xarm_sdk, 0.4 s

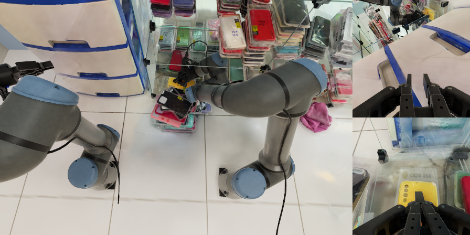R 537 -8 32, 1 69 -72, 100 -1 0, 0. L 382 468 359, 54 -80 -26, 26 45 -86, 22. Camera -4 -40 945, 33 1 -94, 6 -100 1
right.set_servo_cartesian([537.1, -8.2, 31.7, -179.9, -43.6, 89.2])
right.set_gripper_position(0)
left.set_servo_cartesian([382.4, 468.2, 358.9, -106.7, 26.5, -153.6])
left.set_gripper_position(211)

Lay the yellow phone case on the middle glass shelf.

right.set_servo_cartesian([536.4, -7.1, 29.8, -179.8, -43.0, 89.6])
right.set_gripper_position(3)
left.set_servo_cartesian([382.5, 468.5, 359.0, -106.7, 26.6, -153.6])
left.set_gripper_position(213)
